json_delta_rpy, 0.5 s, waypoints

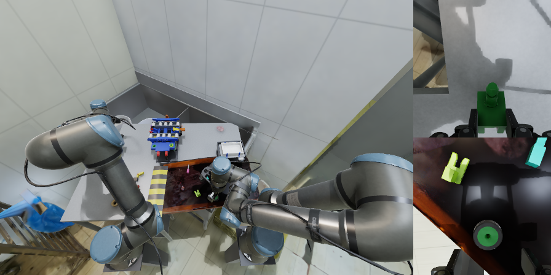R 232 -135 68, 0 0 -100, 77 -63 0, 67. L 566 502 74, -17 0 -99, 0 -100 0, 32. Camera -92 -51 951, 63 -4 -77, -4 -100 2

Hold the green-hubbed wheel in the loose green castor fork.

{"right": {"position": {"x": 0.0, "y": 4.8, "z": -50.9}, "rotation": {"roll": 0.1, "pitch": -0.1, "yaw": 0.0}}, "left": {"position": {"x": 0.0, "y": 0.1, "z": -0.1}, "rotation": {"roll": 0.0, "pitch": -0.1, "yaw": 0.0}, "grip": 0.00}}
